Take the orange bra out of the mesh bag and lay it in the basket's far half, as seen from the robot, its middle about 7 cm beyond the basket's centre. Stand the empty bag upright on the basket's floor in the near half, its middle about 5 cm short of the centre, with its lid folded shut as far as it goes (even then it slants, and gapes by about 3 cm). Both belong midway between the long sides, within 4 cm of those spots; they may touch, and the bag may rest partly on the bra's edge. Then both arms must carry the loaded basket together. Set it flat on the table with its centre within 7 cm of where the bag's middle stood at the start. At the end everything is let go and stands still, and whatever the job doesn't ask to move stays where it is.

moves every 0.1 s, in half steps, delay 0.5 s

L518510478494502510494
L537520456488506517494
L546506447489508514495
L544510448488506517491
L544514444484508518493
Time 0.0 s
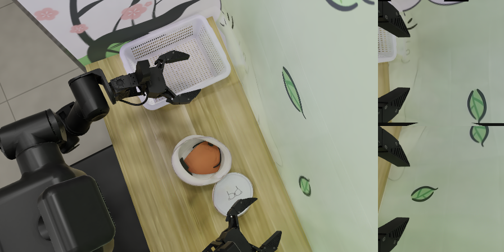C581 R562745229578527556558500419108e455773161 L510744332592524530531501405108e393777286

L538516453485506520495e548466606
L532524460485502529492e559458611
L536526445479504534494e583452591
L531522448479502534500e573452585
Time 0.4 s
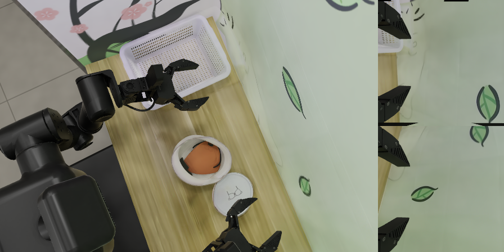C581 R562745229578527556558500419108e455773161 L516749324590536525528497404102e405777290

L527526436477502540493e568446587
L527534430477502544495e563442585
L519538442481502540500e545450572
L511542444487500537494e521436592
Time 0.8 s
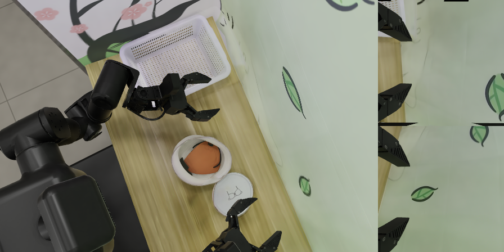C581 R562745229578527556558500419108e455773161 L524752314587545519524493403094e413774298

L507534439489498532495
L502524457496500520500
L494520454497498521495e516426567
L484524443491494528500e529396579
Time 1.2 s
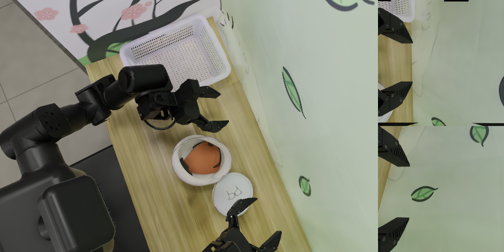C581 R562745229578527556558500419108e455773161 L529755303578562510525484404088e422766311

L487516464498496519500
L479516461500496518500
L466518447495492527500e537404536
L471512463500494520500e533418527
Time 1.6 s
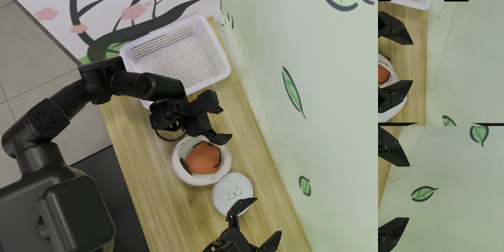C581 R562745229578527556558500419108e455773161 L530761292563577504530481406082e426754326

L467510472503494516500
L454514464499490521500
L457510465500492520500e533424504
L477504480502498510500e521440503
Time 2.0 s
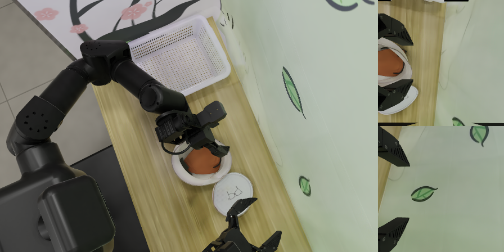C581 R562745229578527556558500419108e455773161 L527764283551586502537481409080e430740335

L481502487505498506500
L473506486502494510500
L475504479500496509500
L481502487501496506500
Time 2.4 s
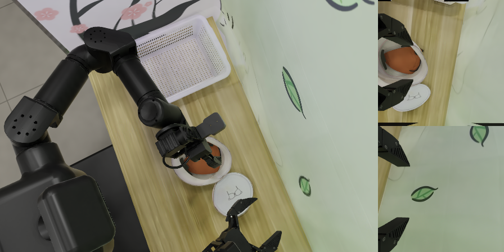C581 R562745229578527556558500419108e455773161 L518768274534594503547486413080e438723339

L483502488501498506500
L484504490e510466498
L487502491502498504500e510462498
L487500495503498505500
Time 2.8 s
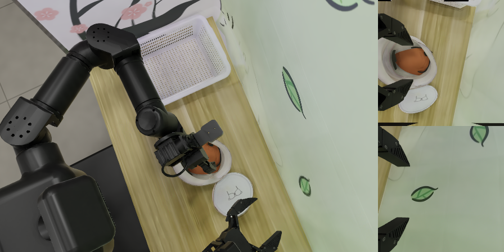C581 R562745229578527556558500419108e455773161 L513769271528596505550490414080e441716339

L488502493500498504500
L490502494
L493502494e507468497
L496502495e505468497
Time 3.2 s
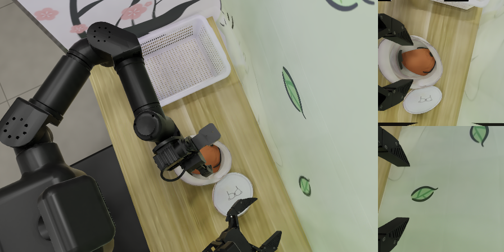C581 R562745229578527556558500419108e455773161 L509769268523597506553492416080e444711338

L500498504
L497500499
hold
hold
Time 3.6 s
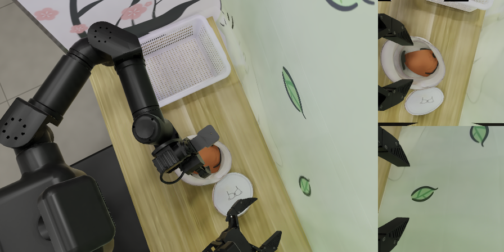C581 R562745229578527556558500419108e455773161 L507770267521598506554493416080e445708338

hold
hold
L505528511500496500472
L511556524497494499472
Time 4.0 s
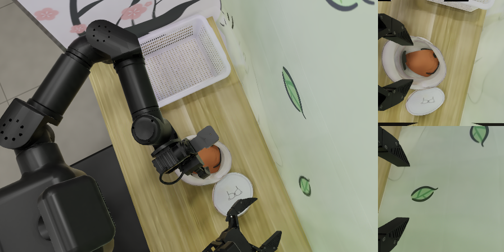C581 R562745229578527556558500419108e455773161 L507770267521598506554494416080e445705337

L506548522498494501479
L506548517501496502482e502492499
L514560511498498501488e506494495
L510554517501496502492
L510554511
L511558504
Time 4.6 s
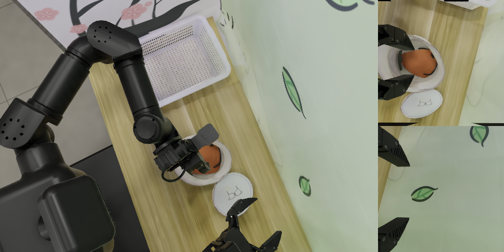C581 R562745229578527556558500419108e455773161 L509774268522597506555492417059e444707338

L507556506
L504532503e508498494
L503526501e510494493
L509526505
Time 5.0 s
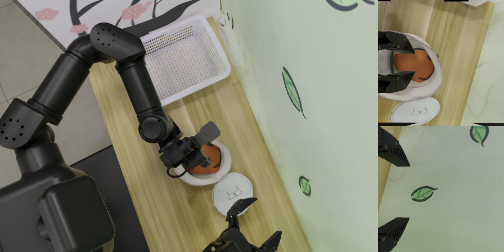C581 R562745229578527556558500419108e455773161 L511784271521598506558492419043e444707338

L505528506
L504524503
L503520501
L503518501
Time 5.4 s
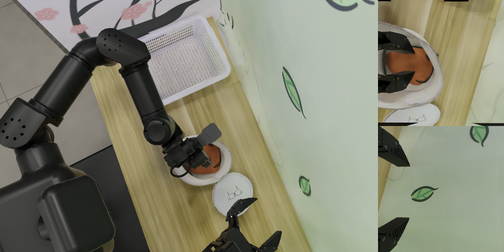C581 R562745229578527556558500419108e455773161 L512794271521598505558492419043e446710336

L503518501
L503516501
L503516501
L500510500500500500460
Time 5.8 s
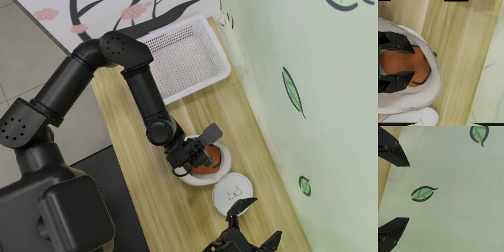C581 R562745229578527556558500419108e455773161 L514798272521598506558492419043e447711335

L498506501500500500460
L499502498500500500469
L497502499500500500489
L497502499500500500492
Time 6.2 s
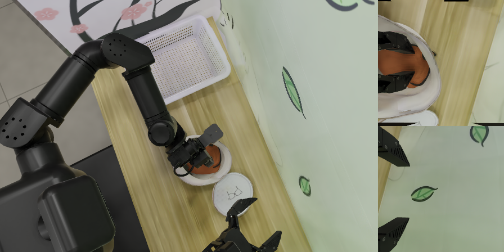C581 R562745229578527556558500419108e455773161 L514802272521598506558492419043e448712335

L497502499500500500492
L500502500500500500492
hold
hold
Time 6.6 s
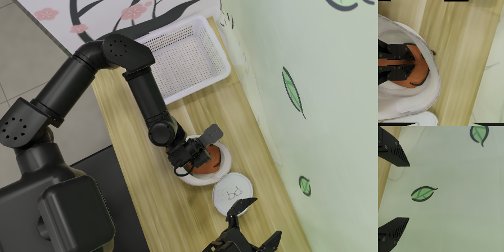C581 R562745229578527556558500419108e455773161 L515802272522597506558492419009e448712335

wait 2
L501484497500516500493
L502468495500530500493
L509456500500532500493
L513452500499532498493
L516438501501530497493
L512428501501530497493
L513410500500524496493e487466510
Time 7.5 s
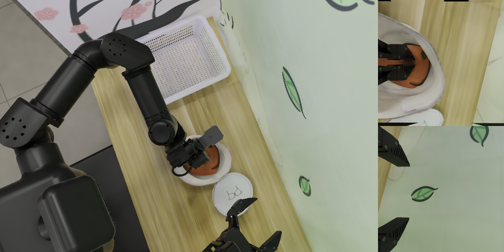C581 R562745229578527556558500419108e455773161 L513801271521598504551492414009e447711335

L511402504500516496493e485470509
L512398501498514496493
L510396502501514497493
L512434503500508496493
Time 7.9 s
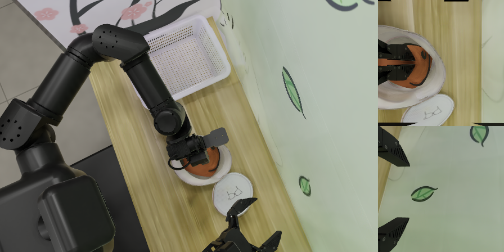C581 R562745229578527556558500419108e455773161 L514792270520598499528493404009e446702337

L512474501e498502501
L504498503e499512503
hold
L503496501
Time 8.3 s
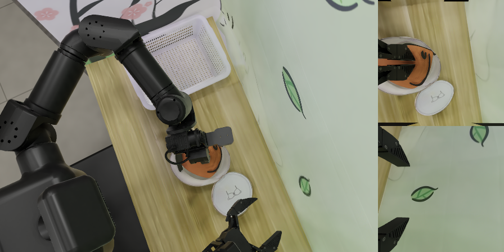C581 R562745229578527556558500419108e455773161 L514773270520598495515492401009e444696338

L503496501
L503496501
hold
hold
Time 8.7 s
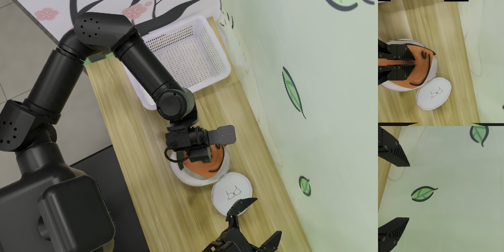C581 R562745229578527556558500419108e455773161 L515768270521598495512492401009e443694339

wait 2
L498500529503508505493
L497502559502516510493
L503502576501516511493
L501504577501516511493
L503504576502518510493
L503504576502518510493
L501504572502516508493
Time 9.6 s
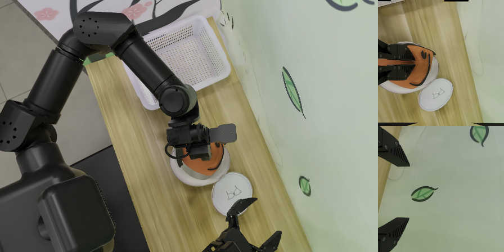C581 R562745229578527556558500419108e455773161 L514768274519598494507493401009e443693339

L500502571501516506493
L498504567499518507493
L499504564499518507493
L499502563498518505493
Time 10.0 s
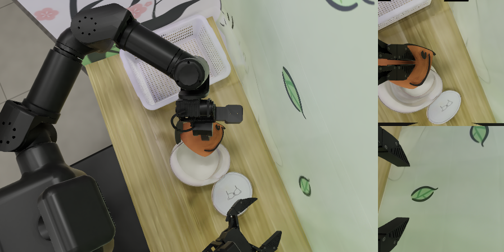C581 R562745229578527556558500419108e455773161 L514768290510599493493494400009e442692339

L498500561497518504493
L493496574499522503493e484454503
L489498585500526504493e474462510
L489498594499528503493e468460513
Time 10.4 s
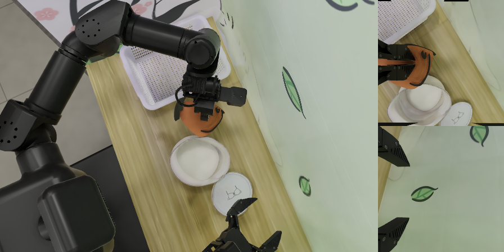C581 R562745229578527556558500419108e455773161 L513769306504600494479495402008e445693337

L485498595498530501493e461462516
L479500596500530500493e457468520
L474504590500526500493
L479508576497518499493
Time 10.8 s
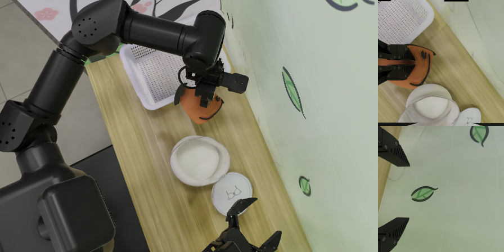C581 R562745229578527556558500419108e455773161 L513770316502600492470493405008e444689337

L485506571496518495493
L486506573497518493493
L486512573497516493493
L487518570496516495493
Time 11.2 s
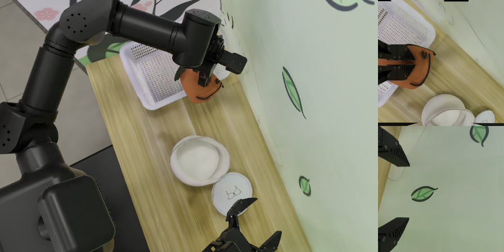C581 R562745229578527556558500419108e455773161 L512769334502599490453492412008e437683340

L488522568496516495493
L489544552498510496493e491542513
L488564536498506496493e498548510
L493564519495508498493
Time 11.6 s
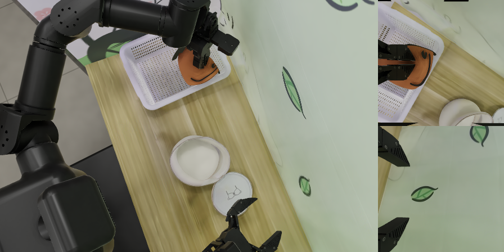C581 R562745229578527556558500419108e455773161 L510770349504599487441492420008e430684344

L495564513
L496570502
L497564495
L498538496
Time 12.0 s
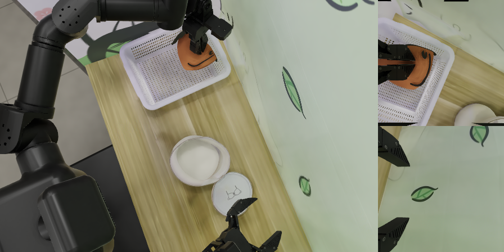C581 R562745229578527556558500419108e455773161 L508776361507599485433494426008e428690346

L500532496
L504534494
L500534496
L499526498
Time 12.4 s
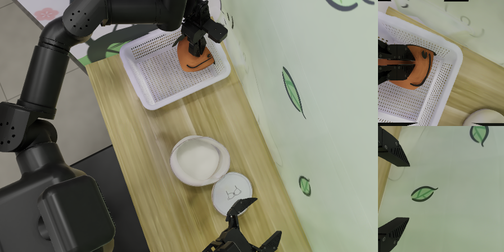C581 R562745229578527556558500419108e455773161 L507789364508598483431493428008e429697347

L500522496
L502520495
L502518495
L500518496
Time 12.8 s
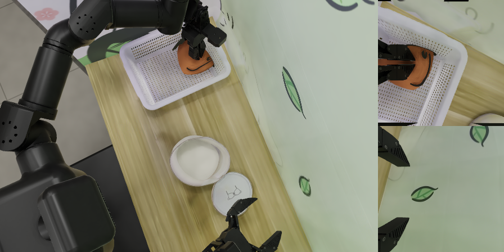C581 R562745229578527556558500419108e455773161 L507796364507598483431493428008e431700346

L500518496
L500514496
L501508497e498514501
L503504496e498512501
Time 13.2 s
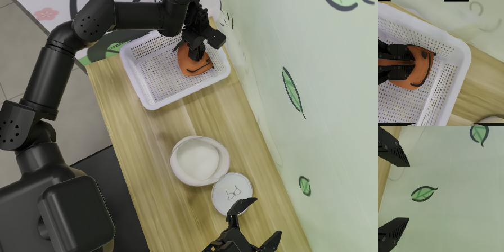C581 R562745229578527556558500419108e455773161 L507799364507598483431493428008e431702346

L500504496
L498502496
L497502499
hold
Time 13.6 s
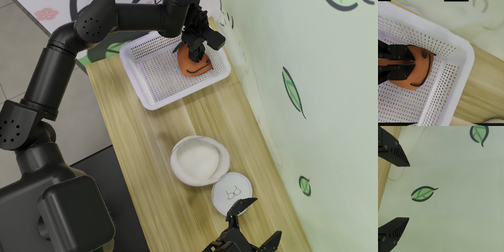C581 R562745229578527556558500419108e455773161 L507802364507598484431493428008e432704346

hold
L499502498500500500526
L499502498500500500526
L499500498500500500520
L500500500500500500508
hold
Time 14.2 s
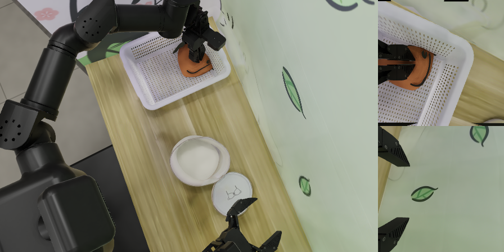C581 R562745229578527556558500419108e455773161 L508802363507598483431493428008e432705346

hold
hold
hold
L502454499
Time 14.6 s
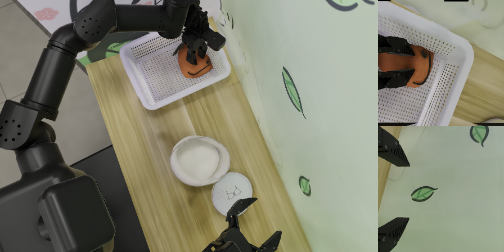C581 R562745229578527556558500419108e455773161 L507802363507598483431493428031e431705346

L502406499
L505382497
L504384494502498499500
L504404461504486503500
L507422430504476505500e490462498
L508454414504478505507e503482496
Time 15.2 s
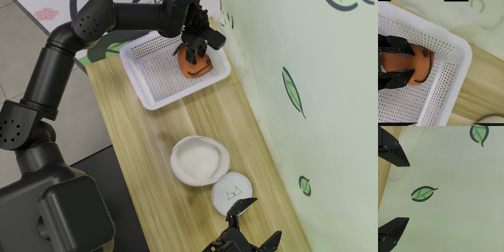C581 R562745229578527556558500419108e455773161 L507797363506598483431492428032e430702346

L509480421504480503508
L504492425503480505506
L504494425503480505505
L504496423502480504500
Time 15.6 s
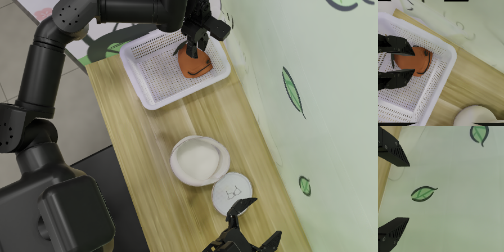C581 R562745229578527556558500419108e455773161 L507776359506599485438492422032e427692347

L501496422502480504500
L501496451501490502500
L503496450500490500500
L497500437502482499500e517486490
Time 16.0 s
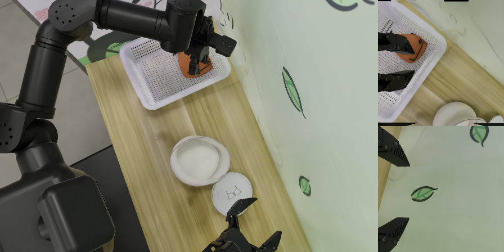C581 R562745229578527556558500419108e455773161 L508772343505599489453493412039e429690346

L500494429504478498500
L501494455504484498500
L498494444504482498500e501464493
L497498437504480498500e493450494
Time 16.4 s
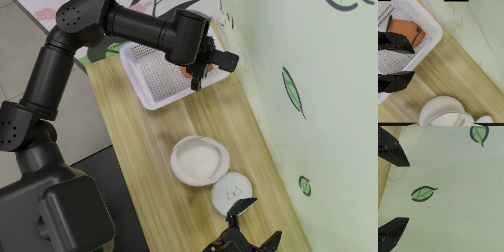C581 R562745229578527556558500419108e455773161 L508771331504600491464493407042e434693344

L490502445506480499500
L489504468504488500500
L488502461504490500500
L492500440503484496500
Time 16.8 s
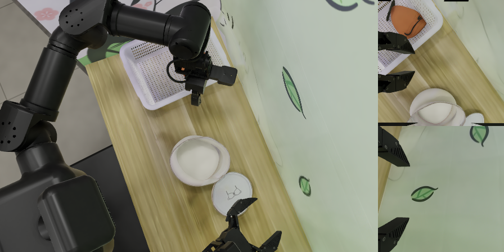C581 R562745229578527556558500419108e455773161 L508771320506600493473495404042e436692343

L486502433503484496500
L488502457504490498500
L490500465502492499500
L493500461501490497500
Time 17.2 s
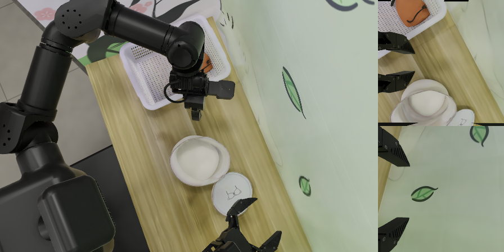C581 R562745229578527556558500419108e455773161 L508770307508600496488497401042e435685342

L490502465501494497500
L491502471502496499500
L493500477502494499500
L495500480
